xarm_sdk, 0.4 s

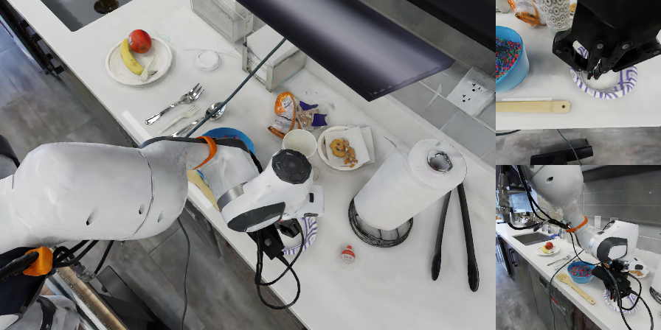R 541 -257 30, 0 0 -100, -13 -99 0, 14. Camera 302 -369 876, 34 30 -89, 66 -75 0
arm.set_servo_cartesian([541.4, -256.9, 30.2, -179.8, 0.3, -7.4])
arm.set_gripper_position(134)

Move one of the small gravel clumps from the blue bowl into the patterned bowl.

arm.set_servo_cartesian([544.0, -258.3, 30.5, -179.8, 0.2, -7.3])
arm.set_gripper_position(0)
